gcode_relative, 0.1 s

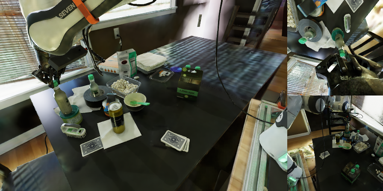R 787 308 224, 32 8 -94, -27 96 0, 26. Camera 190 486 526, 50 -63 -60, -80 -60 -4

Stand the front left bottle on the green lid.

G91 G1 X-0.7 Y-0.4 Z1.9 A0.0 B0.0 C0.0 S6.1
